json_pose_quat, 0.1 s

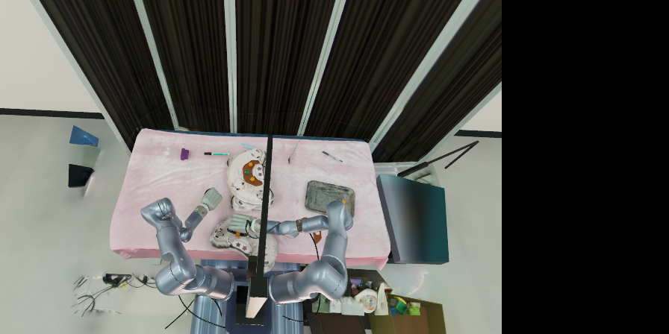R 262 67 67, -37 10 -92, 24 97 1, 16, tips -18 97 114, -36 116 137, -40 79 98, -50 82 79, -68 78 74. L 430 221 43, 25 27 -93, 74 -67 0, 36, tips -10 90 119, 6 123 141, 15 78 86, 28 81 72, 46 79 68. Camera -146 24 1382, 51 0 -86, 4 -100 3
{"right": {"position": [0.262, 0.067, 0.067], "rotation": [0.194, -0.117, -0.974, -0.027], "gripper": 0.016, "thumb": [-0.018, 0.097, 0.114], "index": [-0.036, 0.116, 0.137], "middle": [-0.040, 0.079, 0.098], "ring": [-0.050, 0.082, 0.079], "little": [-0.068, 0.078, 0.074]}, "left": {"position": [0.430, 0.221, 0.043], "rotation": [0.075, -0.898, -0.397, -0.172], "gripper": 0.036, "thumb": [-0.010, 0.090, 0.119], "index": [0.006, 0.123, 0.141], "middle": [0.015, 0.078, 0.086], "ring": [0.028, 0.081, 0.072], "little": [0.046, 0.079, 0.068]}}

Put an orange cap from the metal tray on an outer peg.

{"right": {"position": [0.264, 0.067, 0.065], "rotation": [0.195, -0.118, -0.973, -0.027], "gripper": 0.008}, "left": {"rotation": [0.075, -0.899, -0.396, -0.172], "gripper": 0.034}}
